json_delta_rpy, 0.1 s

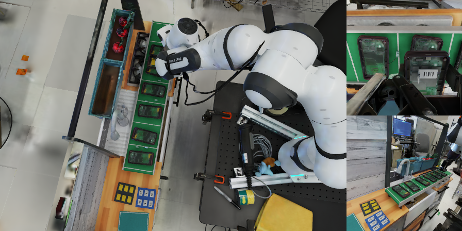R 592 -313 148, 24 0 -97, -4 100 -1, 59. Camera 455 201 1291, 5 -24 -97, -98 -19 0

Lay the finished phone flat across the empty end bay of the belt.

{"arm": {"position": {"x": 0.9, "y": -19.7, "z": -0.5}, "rotation": {"roll": 0.0, "pitch": 0.0, "yaw": -0.4}, "grip": 0.21}}
